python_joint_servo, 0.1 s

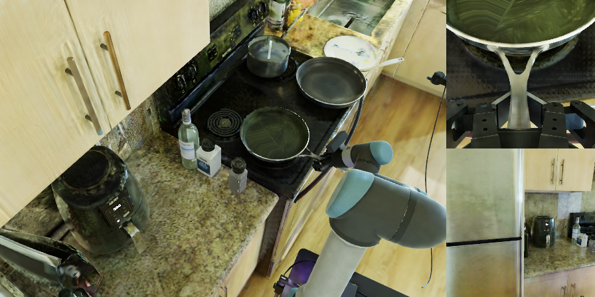R joints -253 -69 115 -149 -51 -71, 446 -450 122, 65 3 -76, 5 -100 0, 8. Camera 119 386 1273, 43 -43 -79, -71 -70 0
arm.servo_j([-4.407, -1.196, 2.013, -2.604, -0.889, -1.240])
arm.gripper.move(0.008)

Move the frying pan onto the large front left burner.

arm.servo_j([-4.421, -1.202, 2.024, -2.596, -0.885, -1.257])
arm.gripper.move(0.000)
